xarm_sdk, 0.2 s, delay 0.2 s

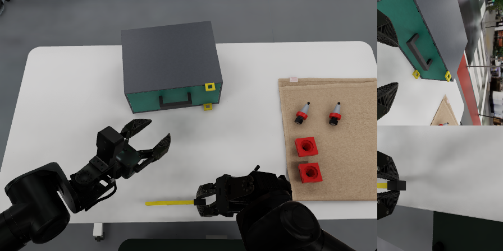R 293 -23 53, 1 50 -86, -100 -1 -2, 16. L 475 80 119, 71 -56 -42, -62 -79 0, 59. Camera 174 -3 850, 39 1 -92, 0 -100 -1
right.set_servo_cartesian([292.8, -23.1, 52.6, -178.6, 30.2, -88.6])
right.set_gripper_position(142)
left.set_servo_cartesian([475.5, 80.5, 119.5, -179.9, -65.1, -38.2])
left.set_gripper_position(532)

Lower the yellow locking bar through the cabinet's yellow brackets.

right.set_servo_cartesian([306.1, -22.8, 85.4, -168.6, 22.2, -70.7])
right.set_gripper_position(0)
left.set_servo_cartesian([475.6, 80.3, 119.7, -180.0, -65.1, -38.2])
left.set_gripper_position(536)
